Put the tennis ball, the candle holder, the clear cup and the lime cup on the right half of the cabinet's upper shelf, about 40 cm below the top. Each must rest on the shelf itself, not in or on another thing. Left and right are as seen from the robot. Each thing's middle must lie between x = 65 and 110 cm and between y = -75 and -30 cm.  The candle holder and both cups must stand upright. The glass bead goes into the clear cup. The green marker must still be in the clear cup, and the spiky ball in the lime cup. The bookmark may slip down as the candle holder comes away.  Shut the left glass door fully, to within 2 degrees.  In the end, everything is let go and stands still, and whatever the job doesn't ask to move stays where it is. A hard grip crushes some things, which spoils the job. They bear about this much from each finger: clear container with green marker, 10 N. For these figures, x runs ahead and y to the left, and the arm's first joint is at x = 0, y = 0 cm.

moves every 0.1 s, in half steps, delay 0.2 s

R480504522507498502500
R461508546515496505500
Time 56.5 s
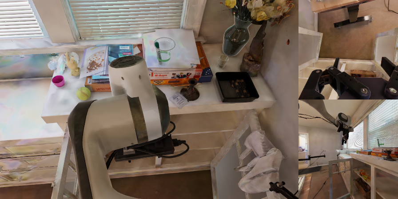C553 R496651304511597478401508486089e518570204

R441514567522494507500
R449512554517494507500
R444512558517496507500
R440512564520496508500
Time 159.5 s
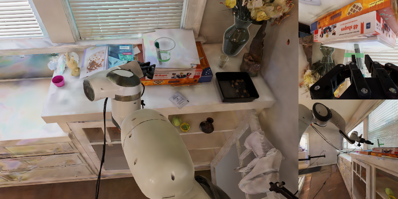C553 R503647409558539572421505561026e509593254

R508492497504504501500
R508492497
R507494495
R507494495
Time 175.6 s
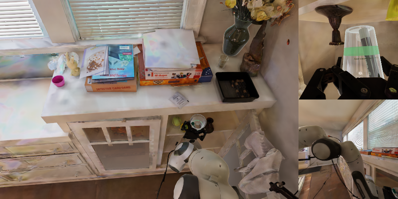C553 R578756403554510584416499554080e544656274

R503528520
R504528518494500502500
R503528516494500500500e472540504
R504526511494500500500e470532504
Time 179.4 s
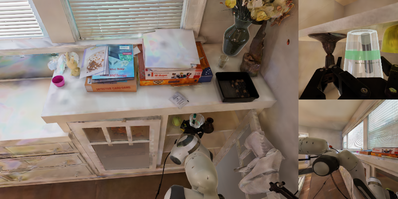C553 R578770410552527581416500554080e538677272

R497498503
R493494505
R495496504
hold
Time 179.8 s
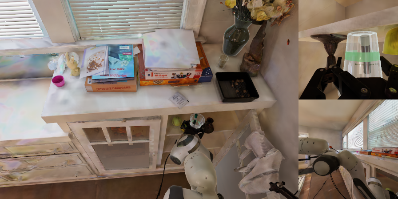C553 R579771409552528581416501554080e538677272

hold
hold
hold
hold
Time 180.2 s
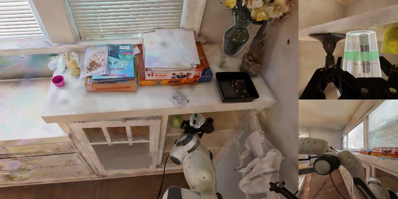C553 R578770410552527581416501553080e537677272

hold
R500500500500500500508
R500500500500500500508
R495500491500500500506
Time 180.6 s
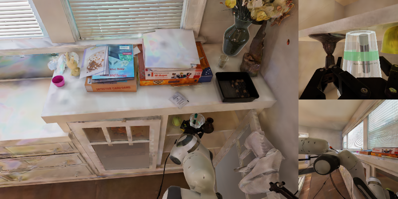C553 R578770410552527581416500554081e537677272

R491500482
R489500474
R487494469
R486488465
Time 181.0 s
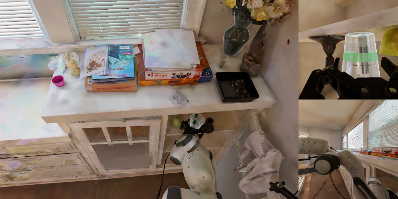C553 R578771409551528581416499554089e537676272

R482484462
R473474452
R463466443
R461454431e515368514
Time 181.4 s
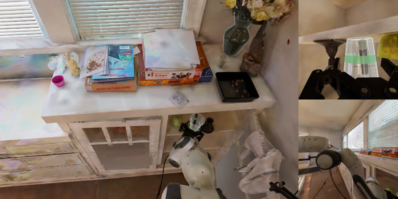C553 R576773406552528581416499555089e536671274

R461448427501498496500e522368507
R467450431
R473450435499500498500
R476452443
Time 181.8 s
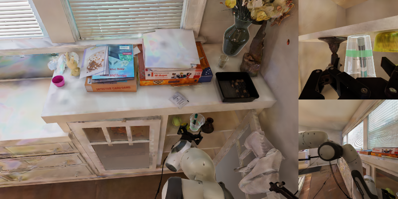C553 R573770399553527580417500555089e536660276

R479456452e533424491
R479460459502500499500e536436487
R483464464
R485464469
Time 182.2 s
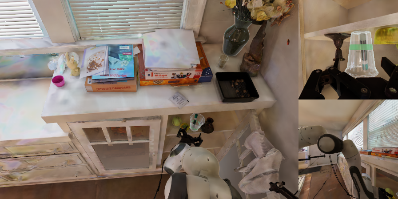C553 R571767393554528579417500556089e538651276

R484464472
R481462475500496494500
R480462479502496493500e531460487
R481466483502498495500e530466488
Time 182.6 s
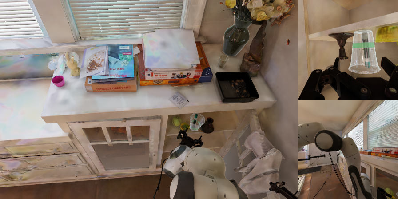C553 R572766389555529578418499558089e541647275

R485470488502498495500
R488472491500496494500
R486470496500494494500
R484470497502494493500
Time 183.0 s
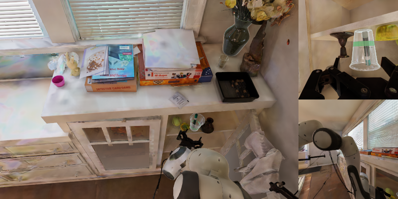C553 R571765387556529578419498559089e543645274

R488476496500496494500
R492486494
R496494495
hold
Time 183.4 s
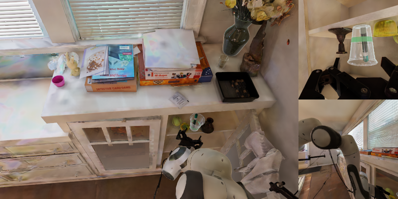C553 R570762387555527579418499557089e544643274

hold
R503504501
R503504501
R501504504
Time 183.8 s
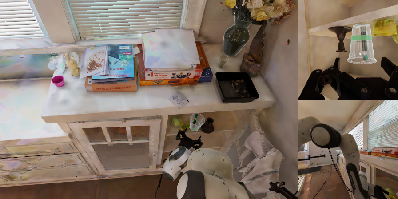C553 R569761386555527579417501556089e544642274

R501504504
R501504504
R501504504
R501504504
R501504504
R501504504
R501504504
R501504502
R501504502
R501504502
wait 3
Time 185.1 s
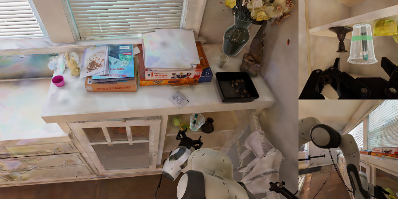C553 R569761386555527579418501557089e545642274

hold
hold
hold
hold
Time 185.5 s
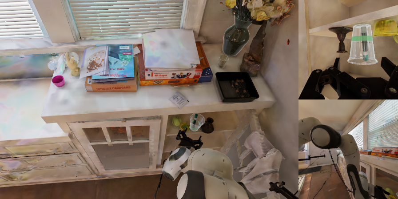C553 R569761387555527579418501557089e545643274

done
